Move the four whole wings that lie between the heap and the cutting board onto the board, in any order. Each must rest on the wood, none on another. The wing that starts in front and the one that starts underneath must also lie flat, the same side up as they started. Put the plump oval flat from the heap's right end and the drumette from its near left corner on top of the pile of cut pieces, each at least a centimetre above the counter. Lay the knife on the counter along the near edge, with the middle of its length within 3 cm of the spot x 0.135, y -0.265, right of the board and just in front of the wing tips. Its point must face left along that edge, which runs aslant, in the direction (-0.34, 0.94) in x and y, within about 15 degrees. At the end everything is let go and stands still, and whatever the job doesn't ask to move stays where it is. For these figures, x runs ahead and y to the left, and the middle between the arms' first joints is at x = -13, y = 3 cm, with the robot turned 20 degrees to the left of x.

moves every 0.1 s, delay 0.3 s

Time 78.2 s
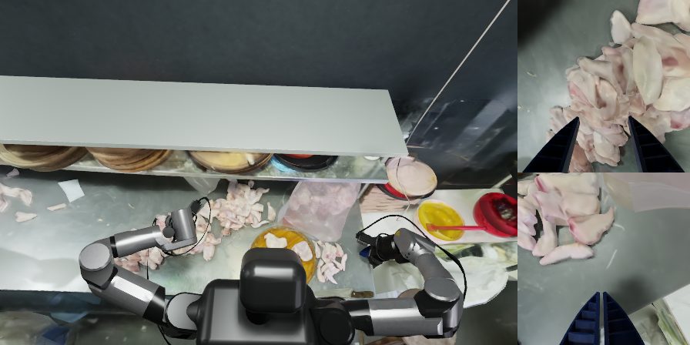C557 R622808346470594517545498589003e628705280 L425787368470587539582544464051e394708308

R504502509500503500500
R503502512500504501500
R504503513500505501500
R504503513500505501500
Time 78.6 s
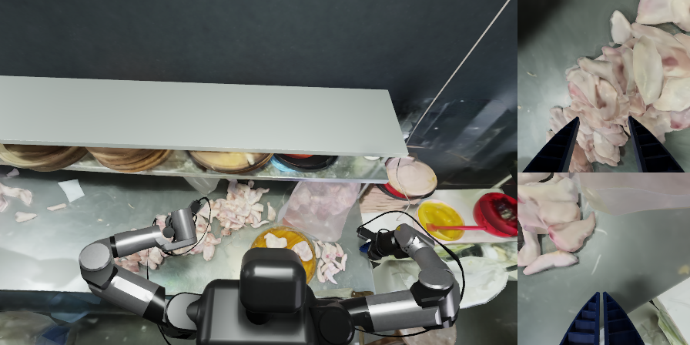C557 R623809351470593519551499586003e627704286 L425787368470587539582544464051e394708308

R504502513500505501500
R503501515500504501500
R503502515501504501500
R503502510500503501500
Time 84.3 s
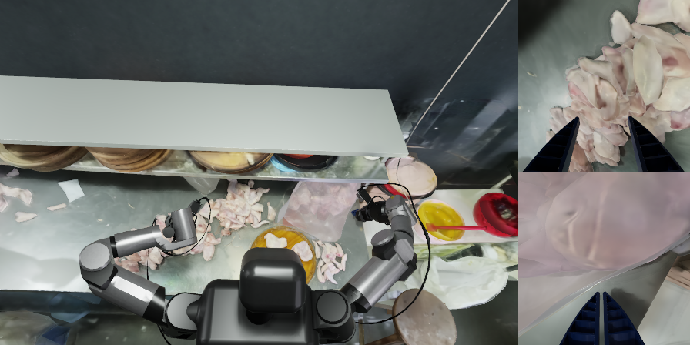C557 R623814397469586540586507551003e613721320 L425787368470587539582544464051e394708308

R495500498
R494500498
R494500498
R494500498
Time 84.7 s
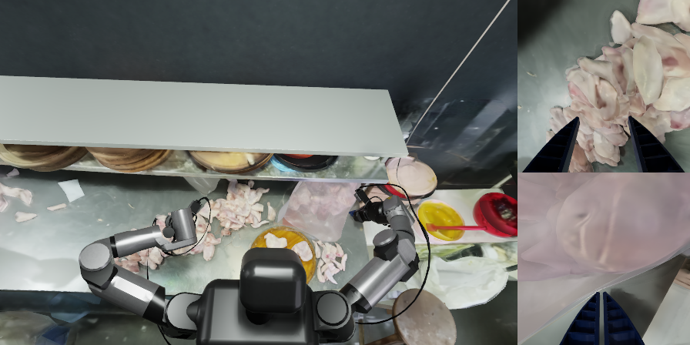C557 R621814396469586540586507551003e614719319 L425787368470587539582544464051e394708308

R494500498
R493499499
R493499499
R493500499
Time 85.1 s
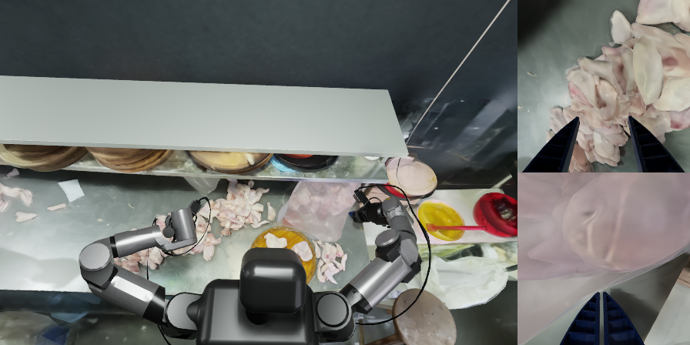C557 R620814395470586540586506551003e615717318 L425787368470587539582544464051e394708308

R493500499
R493500499
R492500499
R491500499
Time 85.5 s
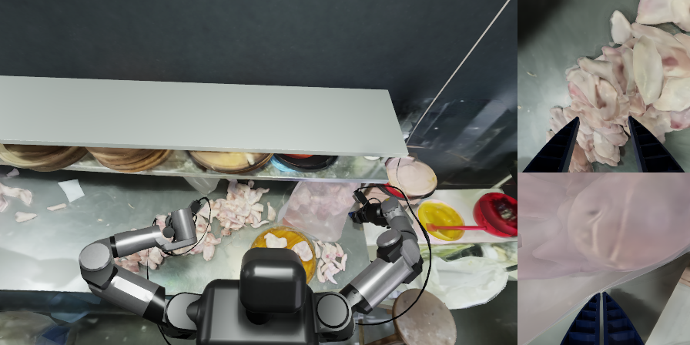C557 R619814395470586540586506551002e615716317 L425787368470587539582544464051e394708308

R490499499
R490499499
R491499500
R493500500
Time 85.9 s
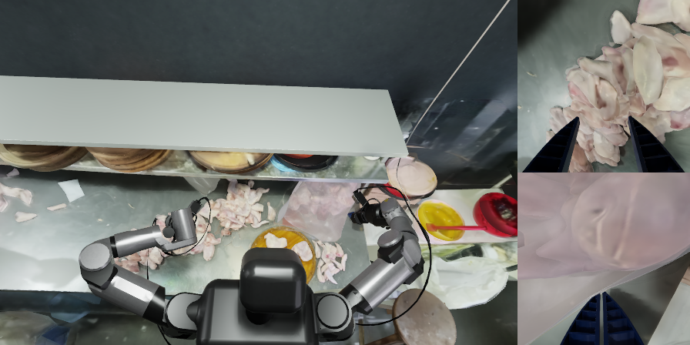C557 R619814394470587540586506551002e615715317 L425787368470587539582544464051e394708308

R494500501
R495500501
R495499501
R495499501
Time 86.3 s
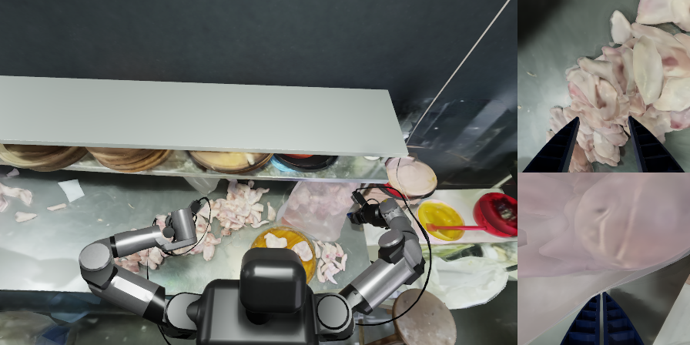C557 R617814394470587540586506551002e615714316 L425787368470587539582544464051e394708308

R495500501
R495500501
R496499501
R497499501
R497500501
R494500499
R492499498
R493499498
R496499497
R497500497
R496500497
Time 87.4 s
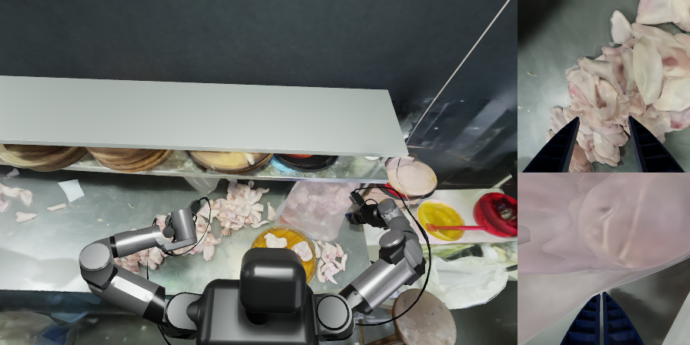C557 R615814393469586540586507551002e616713316 L425787368470587539582544464051e394708308

R496500497
R496500497
R497500497
R497500497
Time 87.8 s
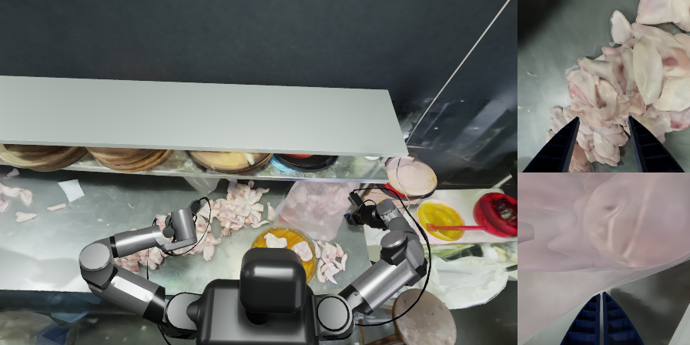C557 R613814392469586540586507551002e616712315 L425787368470587539582544464051e394708308

R497500498
R497500498
R497500497
R498500497
